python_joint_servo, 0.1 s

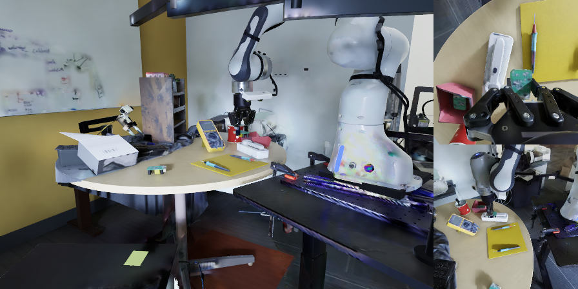R joints -6 18 1 -135 -5 154 0, 515 -45 105, 2 -3 -100, 4 100 -3, 43. Camera -335 761 304, 77 -60 -21, -62 -79 -1
arm.servo_j([-0.108, 0.313, 0.022, -2.360, -0.085, 2.686, 0.004])
arm.gripper.move(0.043)

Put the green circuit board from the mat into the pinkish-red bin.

arm.servo_j([-0.183, 0.357, 0.028, -2.254, -0.028, 2.601, -0.102])
arm.gripper.move(0.002)
